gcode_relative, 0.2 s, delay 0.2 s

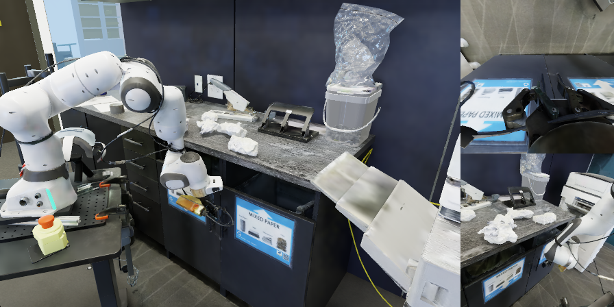R 558 65 -281, 27 18 -94, -56 83 0, 48. Camera 315 -1036 493, 26 88 -39, 96 -28 0

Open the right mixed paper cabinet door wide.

G91 G1 X-0.2 Y-0.3 Z-0.3 A0.0 B0.0 C0.0 S47.9
